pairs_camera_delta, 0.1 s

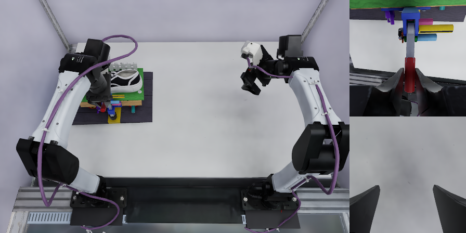R 272 -143 924, -54 -11 83, 51 -83 23, 86. L -245 -48 870, -8 16 98, 100 -3 9, 19. Camera 955, -2 -48 -88

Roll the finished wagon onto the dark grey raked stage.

R: position x=+0 y=+0 z=+0 rotation rx=+0.0 ry=+0.1 rz=+0.0 | L: position x=-2 y=+4 z=-5 rotation rx=+0.0 ry=+0.6 rz=+0.5 grip=-1
